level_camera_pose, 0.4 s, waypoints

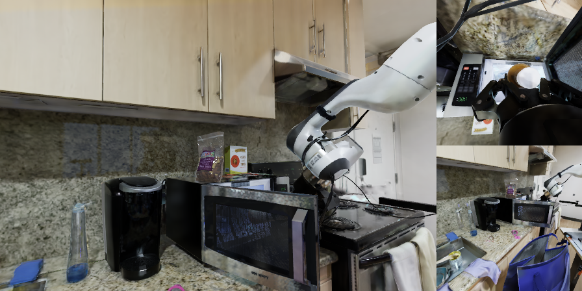R 222 207 819, -51 70 50, -71 -1 -71, 64. Camera 395, 0 -4 100, 100 1 0
R555552455449570550429499429064

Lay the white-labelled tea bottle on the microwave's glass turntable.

R554548457447567552430500429024
